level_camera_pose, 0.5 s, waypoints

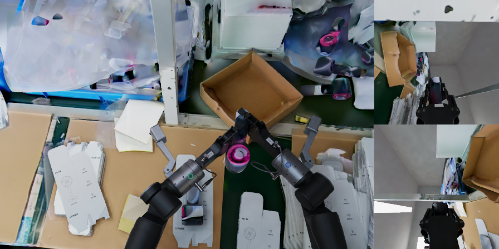R 144 890 398, -65 0 76, 0 100 0, 31. L 127 886 353, 74 0 67, 0 -100 0, 55. Camera 1052, 0 92 39, 100 0 0
R536722349435500576500600500031 L532722338574500567500400500055

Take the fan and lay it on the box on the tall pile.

R536722349435500576500600500000 L517722328574503567505400499056
